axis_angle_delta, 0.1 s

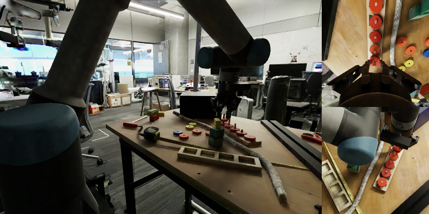R 648 54 54, 5 10 -99, -89 46 0, 33. Camera -1 -319 250, 61 76 -21, 78 -63 -2

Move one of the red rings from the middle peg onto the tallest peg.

position: 0.1 0.1 -0.5; rotation: 0.36 0.93 0.03 0.1; gripper: 0.0
